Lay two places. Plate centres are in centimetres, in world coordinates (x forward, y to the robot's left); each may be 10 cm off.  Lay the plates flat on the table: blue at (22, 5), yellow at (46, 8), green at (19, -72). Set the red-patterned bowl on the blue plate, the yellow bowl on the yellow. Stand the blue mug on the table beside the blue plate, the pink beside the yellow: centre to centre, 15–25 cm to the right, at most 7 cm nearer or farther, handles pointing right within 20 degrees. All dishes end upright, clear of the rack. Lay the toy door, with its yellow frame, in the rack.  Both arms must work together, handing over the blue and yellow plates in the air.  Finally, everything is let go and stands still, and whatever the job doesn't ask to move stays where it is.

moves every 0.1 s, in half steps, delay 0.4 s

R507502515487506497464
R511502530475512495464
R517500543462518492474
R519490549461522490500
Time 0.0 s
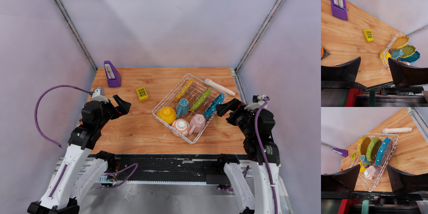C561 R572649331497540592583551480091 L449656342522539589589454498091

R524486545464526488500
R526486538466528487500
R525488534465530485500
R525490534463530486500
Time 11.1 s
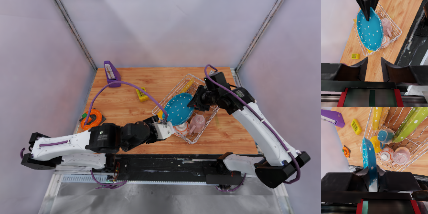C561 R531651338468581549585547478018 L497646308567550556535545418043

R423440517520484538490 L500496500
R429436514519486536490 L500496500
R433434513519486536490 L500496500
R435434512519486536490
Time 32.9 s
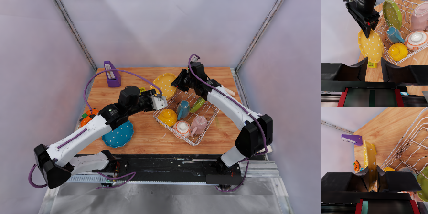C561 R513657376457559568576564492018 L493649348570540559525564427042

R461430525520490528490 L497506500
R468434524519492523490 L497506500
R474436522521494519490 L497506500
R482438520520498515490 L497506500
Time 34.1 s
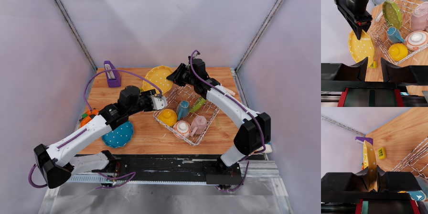C561 R508648380446546571566575503018 L493650348570540559525564427042

R506504498
R503504497
R504504499
R503504497
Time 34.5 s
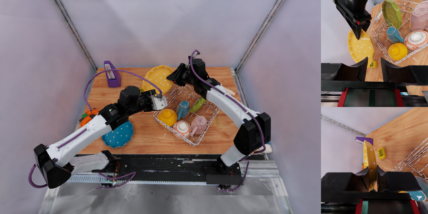C561 R508648380446545571566575503018 L493650347570540559525564427042

R503504497
R503504497 L506516511501500507500
R503504497 L511528520500500513500
R503504497 L514536527501500517500
R502504496 L516538529502500519500
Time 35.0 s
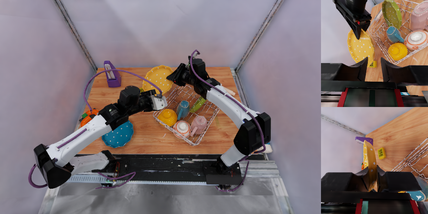C561 R508648380446545571567574504018 L493650347570540559525564427042

R502504496 L515522524507502515500
R502502496 L513506523509502508500
L515498524510502502500
L517496524509502498500
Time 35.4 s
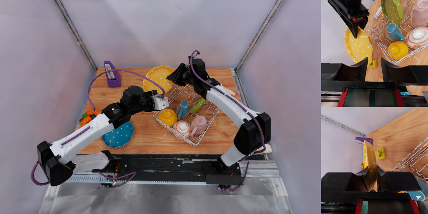C561 R508648380446546571567574503018 L493656350566546559522563426042

L520496525509502498500
L522496526510504497500
L517496524509504498500
L515494521507502496500
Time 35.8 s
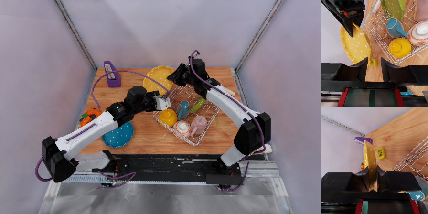C561 R508649380447546571567574503018 L493658351564548559519565426042

L511494517506502498500
R500504500 L510492512506502498500
R500506500 L509494511506502498500
R498504501 L509494511
